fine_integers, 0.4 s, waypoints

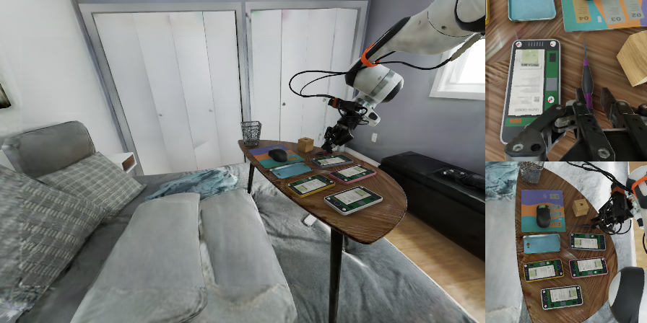R 629 -82 30, 4 65 -76, 100 -8 -2, 26. Camera 38 468 327, 87 -26 -42, -31 -95 -5
62915,-8249,2953,-18960,-17301,-6782,2565

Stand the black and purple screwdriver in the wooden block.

62772,-8282,2732,-18994,-17426,-6896,2555
